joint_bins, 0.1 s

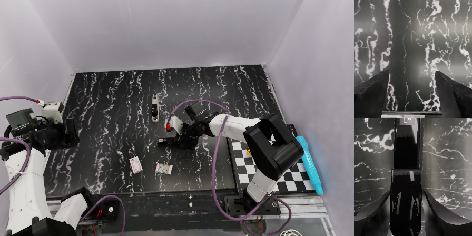R joints 35 98 52 -17 -28 -41, 260 -57 34, 7 61 -79, 99 -13 -1, 36. L joints 26 53 50 -48 16 19, 224 373 177, 66 1 -75, 2 -100 1, 62. Camera -129 -37 835, 55 0 -84, -3 -100 -2

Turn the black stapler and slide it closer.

128 129 126 131 128 128 0 128 128 128 128 128 128 171
